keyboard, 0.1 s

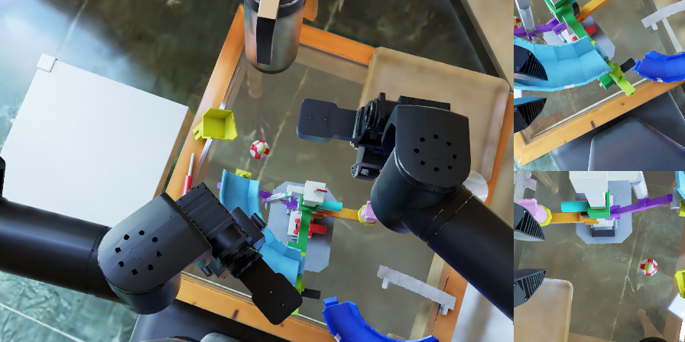R 169 880 192, -5 100 1, 16 -1 99, 31. L -22 868 36, 11 99 -8, -75 3 -66, 19. Camera 1086, 0 98 19, 100 0 0

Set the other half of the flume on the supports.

L> a7 r8 w4 q2 l2 z12
